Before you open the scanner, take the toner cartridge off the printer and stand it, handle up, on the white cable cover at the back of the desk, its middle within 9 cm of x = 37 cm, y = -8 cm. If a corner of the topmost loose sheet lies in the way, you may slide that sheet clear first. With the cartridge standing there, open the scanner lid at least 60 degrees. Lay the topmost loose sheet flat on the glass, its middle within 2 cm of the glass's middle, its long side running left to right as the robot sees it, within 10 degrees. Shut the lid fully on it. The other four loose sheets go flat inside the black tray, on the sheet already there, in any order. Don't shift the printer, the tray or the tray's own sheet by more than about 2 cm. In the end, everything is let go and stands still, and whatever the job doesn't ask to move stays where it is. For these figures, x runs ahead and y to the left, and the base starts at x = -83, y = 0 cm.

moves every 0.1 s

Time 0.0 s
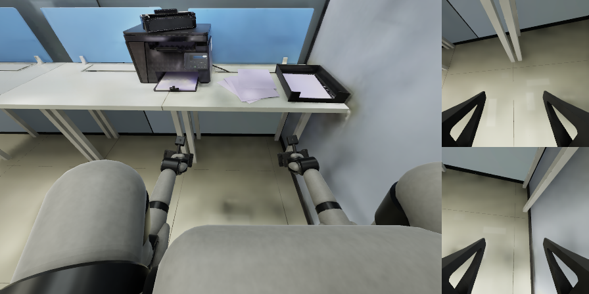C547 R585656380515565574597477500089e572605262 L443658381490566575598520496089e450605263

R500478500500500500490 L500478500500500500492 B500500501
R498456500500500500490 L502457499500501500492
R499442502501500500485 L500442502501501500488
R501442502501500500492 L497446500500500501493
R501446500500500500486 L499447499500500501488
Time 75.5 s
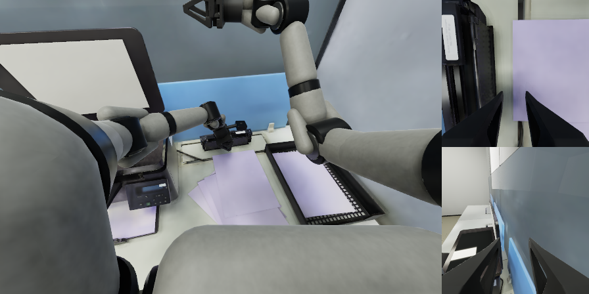C546 R477508387401500515515493599044e554556311 L509632377533594507520500402034e451549305

L501515500
L501514501
L501512499
L501509500
L500507500
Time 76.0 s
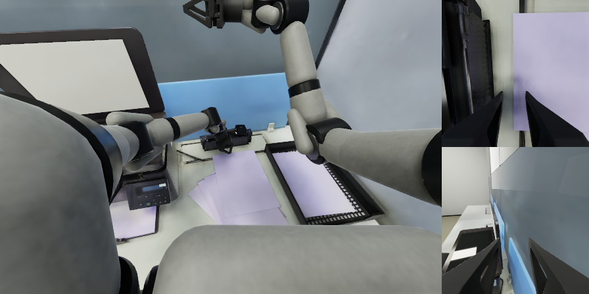C546 R477508387401500515515493599044e554556311 L509637378533594507520501402034e453551305

L500508499
L500508500
L500507500
L500505500
L500503500500500500481
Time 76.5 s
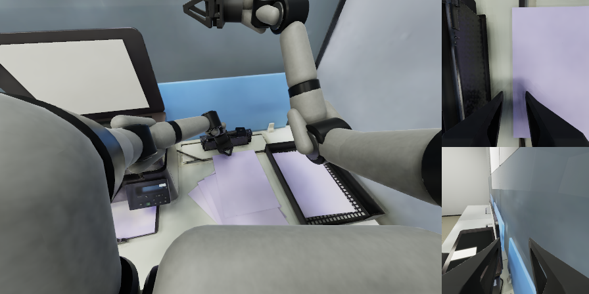C546 R477508387401500515515493599044e554556311 L509641378533594507520501402030e454553305

L499501500500499501481
L500500500500499501490
hold
hold
hold
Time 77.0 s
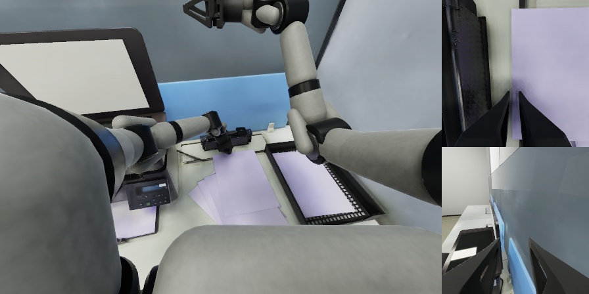C546 R477508387401500515515493599044e554556311 L510641378533594508520501402014e454553306

L499500500500500500486
L499500500500500500486
L499500500500500500492
L499499500500500500492
L500499500500500500492
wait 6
L499476493499498499492
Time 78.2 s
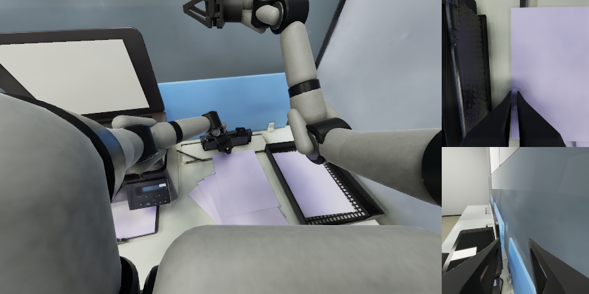C546 R477508387401500515515493599044e554556311 L510640377534594507521500402008e453552305

L498454486497496499492
L497439486497496499492
L494438489497495499492
L494443487496492498492
L494446486495491498492
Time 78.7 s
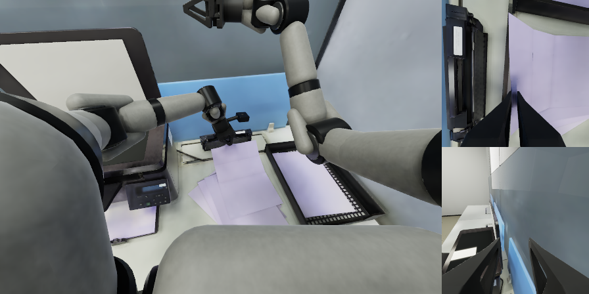C546 R477508387401500515515493599044e554556311 L509615368536593503530491405008e443541303

L493450487495489497492
L493453487494487495492
L492458486493485495492
L491461485493484495492
L492462484493483494492
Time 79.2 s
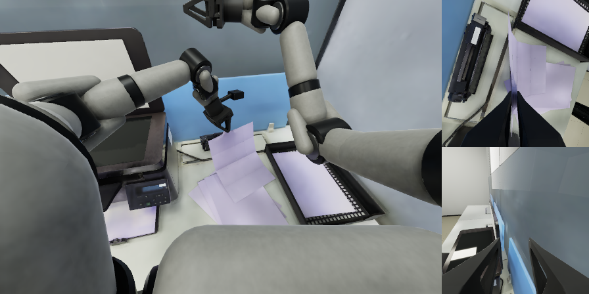C546 R477508387401500515515493599044e554556311 L506592363543590504552479418008e436534299

L491466482492483494492
L491469482491484494492
L492468483491484494492e486477487
L491467484492484494492e484453480
L486462490495482495492
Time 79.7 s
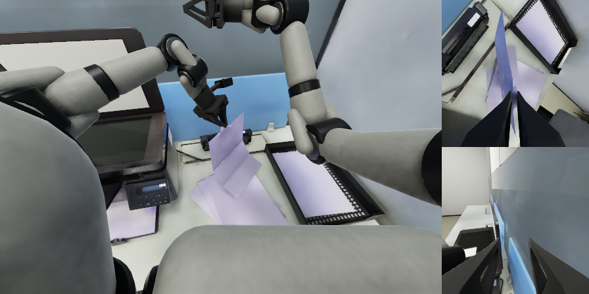C546 R477508387401500515515493599044e554556311 L502578353552586503570460441008e429529293

L483462493497481494492
L482470492496481495492
L480481490496482495492e490461467
L480485492497482494492e491464465
L478483495500482493492
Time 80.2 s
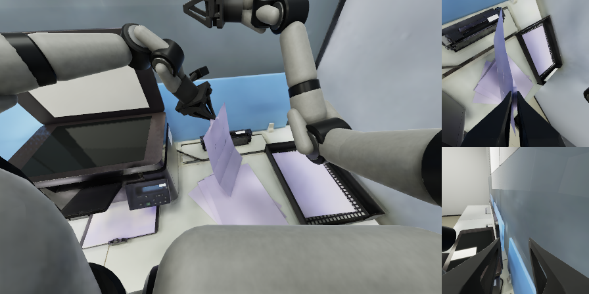C546 R477508387401500515515493599044e554556311 L493568350557581515580449469008e423512279

L477486496501482493492
L475495492499482494492
R500497500 L474495492499482493492e487470470
R502493501 L486489495498488495492e492472485
R501496501 L484489495497489496492
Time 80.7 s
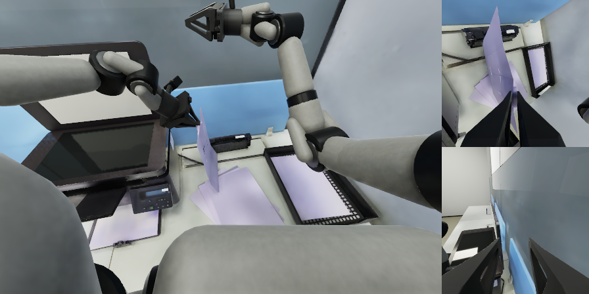C547 R476517384401499514514494599044e555563308 L481576347557576532581442491008e417511263

L480491493498486494492
R501504501 L469494490498486495492
R501503501 L464495490498488496492
R499503499 L476496493499492497492
R499506499 L477498493499494497492
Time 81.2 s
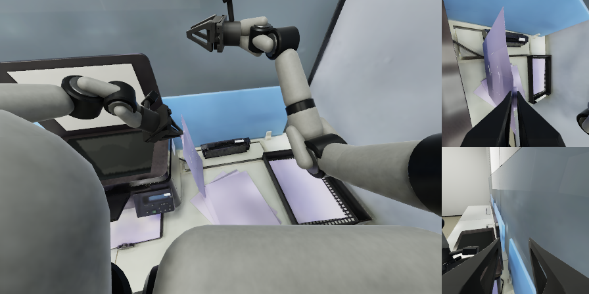C546 R479522386401500516516494599044e558565306 L469582345555574540578438507008e415510256

R500506500 L473499492499496497492
R500503500 L467499493500495498492
L463500494500496500492
L464501492500497500492
L463501492
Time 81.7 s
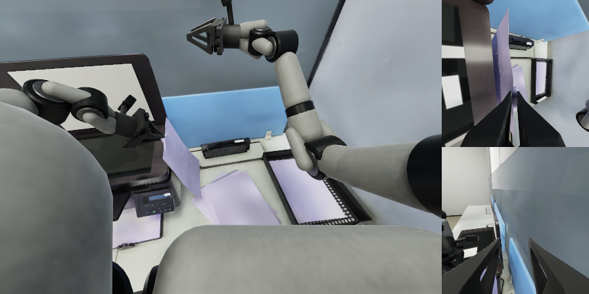C546 R479524386401500516516494599044e558566306 L454583342554573543576437512008e415508249

L475499494
L475500495500498501492
L472500494500499502492
L463501492500498503492
L474499495
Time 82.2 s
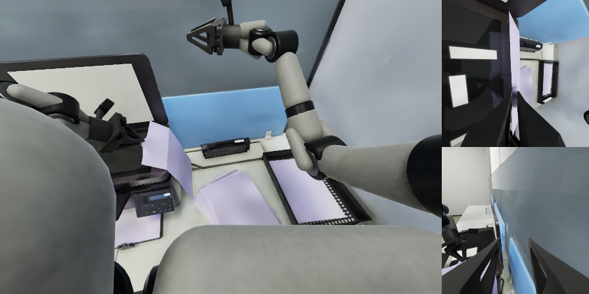C546 R479524386401500516516494599044e558566306 L439584339549575545578440514008e415506246

L477500495499499502492
L472501494499500503492
L464502492499500504492
L476501494
L476500495500500503492
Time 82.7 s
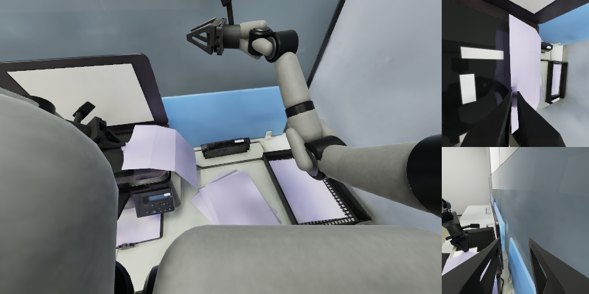C546 R479524386401500516516494599044e558566306 L425586336545578544582444515008e415506245

L472502494499500504492
L463503492499500506492
L476501494499500504492
L476501494499500504492
L471502494499500506492
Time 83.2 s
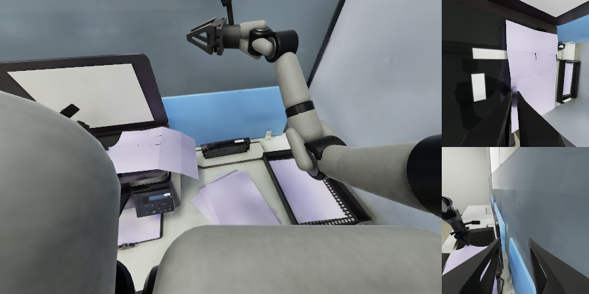C546 R479524386401500516516494599044e558566306 L410588334537583542587453516008e415506245

L464504493499499507492
L479502495499500504492
L478502495499500506492
L472503494498501508492
L464505492498500510492
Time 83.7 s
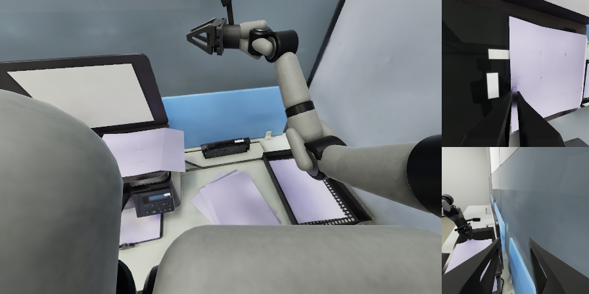C546 R479524386401500516516494599044e558566306 L395591330525588540592466518008e414507246

L477502495499500506492
L479503495499500506492
L472503496499501509492
L468504495498500510492
L481503497499500506492
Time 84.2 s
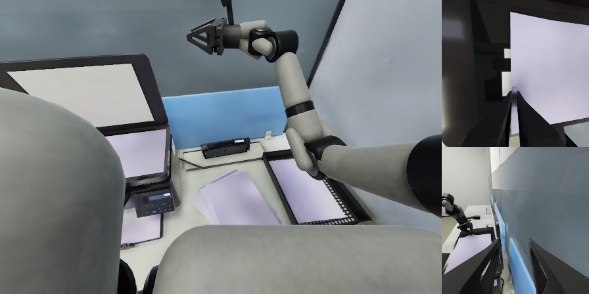C546 R479524386401500516516494599044e558566306 L380593327511592537596481520008e414507247

L487503499500501504492
L486503499499501505492
L485502498499500505492
L490501500500500503492
L492501501500501502492
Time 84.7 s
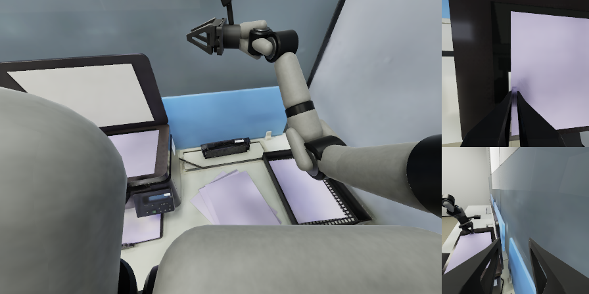C546 R479524386401500516516494599044e558566306 L373595325504593535597489520008e414508248

L493500500500501502492
L495500501500501502492
L496501501
L494501501500500502492
L495501501
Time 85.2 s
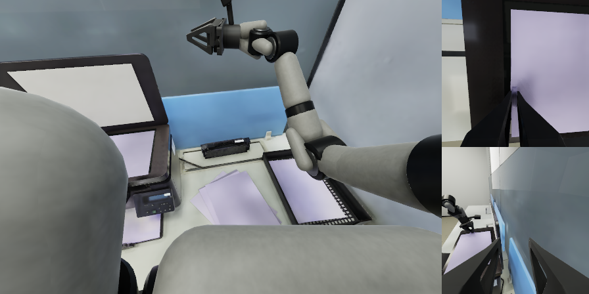C546 R479524386401500516516494599044e558566306 L370596325501594535598492520008e413509249

L497500501
L499499501
L501498503
L502498503
L502498502
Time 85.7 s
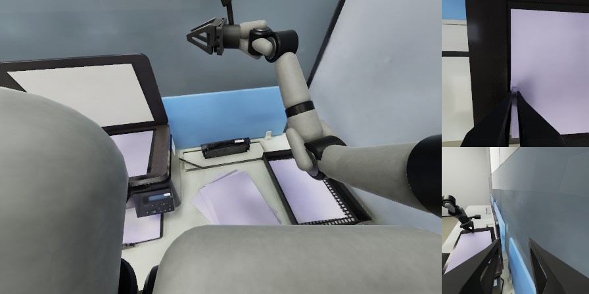C546 R479524386401500516516494599044e558566306 L369596325500594535598493520008e413509249

L501498502
L502498501
hold
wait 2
L500500500500500501514
L500501500
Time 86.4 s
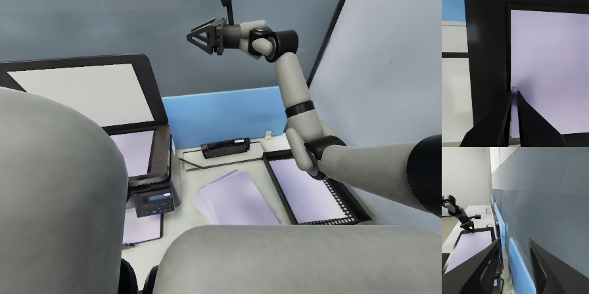C546 R479524386401500516516494599044e558566306 L369596325500594535598493519014e413509249

R499500500 L501489497500500500505
R498501500 L502477494
R492507499 L503469486499502500500
R487512498 L500466478499503502500
R486514497 L501469477500503502500
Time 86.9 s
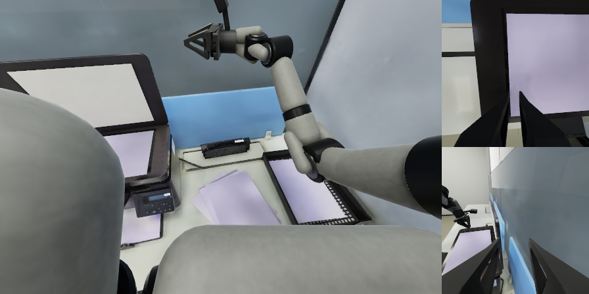C546 R476527385401500516516493598044e557568305 L370586321500594535599494515014e415504242

R482516497 L502479471499506502500
R478519496 L503489463497509502500
R474524495 L503492459497509502500
R483516497 L501491472499506502500
R484511498499501500500 L501492473499506502500
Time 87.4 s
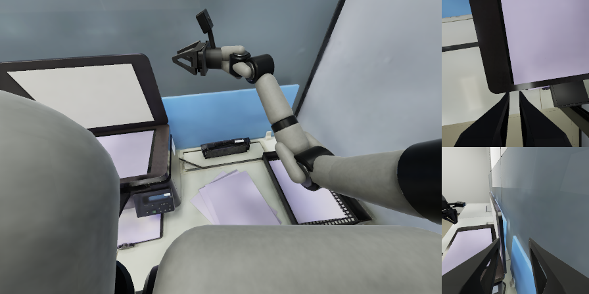C546 R466537383401500516516493598044e553572303 L371581305501595531600497503014e420498230

R479509497 L504493468498509502500
R473511494 L506493461497510501500
R482508496 L500492471498505502500
R481503497 L501492472498505502500
R475500496 L505493468498509502500
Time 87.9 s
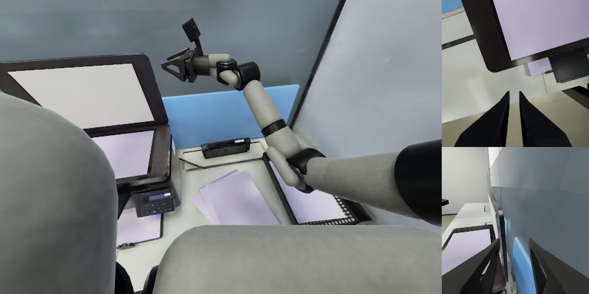C546 R456542382402501517517494598044e549573302 L373579290503596527599500488014e426494220

R474500494 L505494469498508501500
R473497492 L499495482
R471497492502500500500 L500497496
R479498478508499499479 L503500501
R493498469514498498479 L503500501
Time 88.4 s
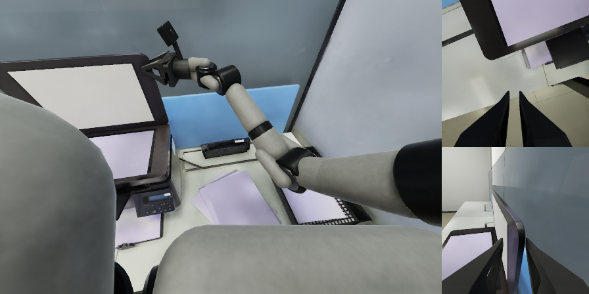C546 R444541375401500516516486598028e544573301 L372578284502597525599502484014e429493216

R505503467517498498488 L502500500
R508511467518498497500 L502500500
R506510477512499498500
R506511478511499498500
R507513474515499497500
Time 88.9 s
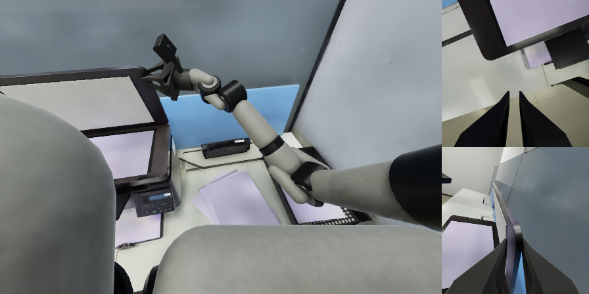C546 R446544361401500514513459590022e554580297 L373578284503597525599501484014e429493216

R505511476512498498500
R506514479512499498500
R507515475515499498500
R505515478511498498500
R505517481511499498500
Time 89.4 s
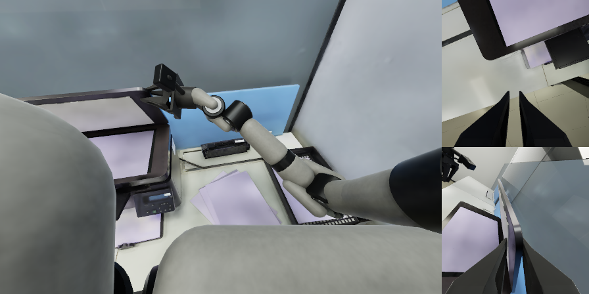C546 R448551349401501510508441581022e563584292 L373578284503597525599501484014e429493216

R506519478516499498500
R504517481512498498500
R505520483511499498500
R506521481516499499500
R504519483512499499500
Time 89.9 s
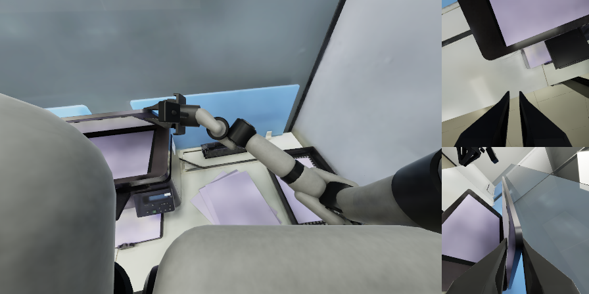C546 R450560338400500508505421561022e570586288 L373578284503597525599501484014e429493216

R504523486511499498500
R505525484515499499500
R504521488511499499500
R503527489511499498500
R504528488516499499500
